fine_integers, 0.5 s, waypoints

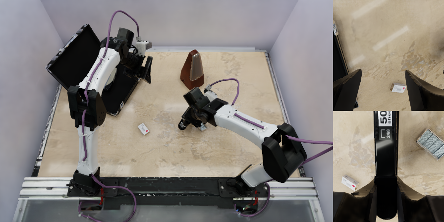R 275 -85 91, 48 11 -87, -44 -82 -36, 25. L 453 117 144, 22 -46 -86, -47 -82 32, 72. Camera -157 6 955, 48 0 -88, 0 -100 0
27481,-8547,9140,-27011,7841,-6528,2466,45267,11705,14392,26152,-5999,4657,7165

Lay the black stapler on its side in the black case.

32584,141,10565,-22943,7713,-6884,0,45267,11706,14391,26152,-5999,4657,7166
